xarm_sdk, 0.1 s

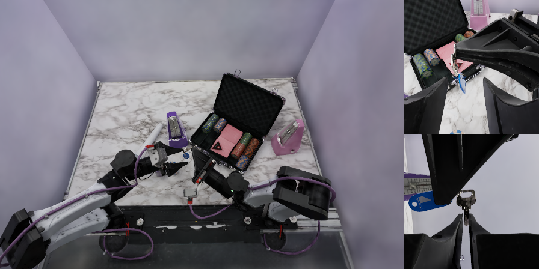R 205 -10 223, 57 79 21, -20 -11 97, 7. L 192 30 211, 36 -93 -3, -93 -35 -12, 46. Camera -124 -47 905, 50 1 -86, -2 -100 -2
right.set_servo_cartesian([204.9, -9.8, 222.6, 77.8, 5.4, 143.2])
right.set_gripper_position(67)
left.set_servo_cartesian([191.7, 29.9, 210.6, -105.0, -83.1, -144.2])
left.set_gripper_position(467)

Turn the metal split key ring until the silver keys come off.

right.set_gripper_position(0)
left.set_servo_cartesian([200.8, 31.7, 218.4, -91.7, -50.3, -155.8])
left.set_gripper_position(463)
